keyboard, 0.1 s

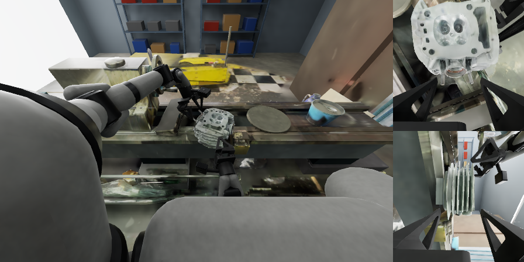R 94 445 341, -12 0 99, -1 -100 -1, 86. L -3 399 510, 37 90 -22, -49 -1 -87, 89. Base. Camera 518, 0 72 70, 100 0 0

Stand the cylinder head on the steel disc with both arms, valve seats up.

R> f3 w3 L> d2 w1
